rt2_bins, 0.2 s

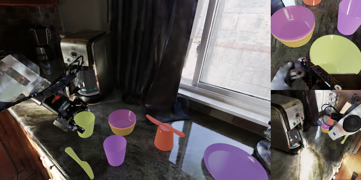R 438 25 85, 41 -67 -62, -87 -49 -5, 75. Camera 213 -407 479, 67 57 -47, 66 -75 1

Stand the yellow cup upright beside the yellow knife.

0 127 127 122 122 125 128 154
